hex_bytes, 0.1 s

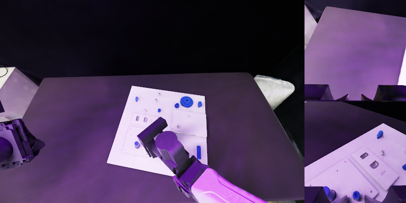R -14 527 142, -56 53 64, 76 0 65, 32. L -323 372 80, -15 75 64, 97 0 23, 24. Camera 554, 0 85 52, 100 0 0

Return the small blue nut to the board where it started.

7FC7FE8028008008008E1800800800800800800AB3
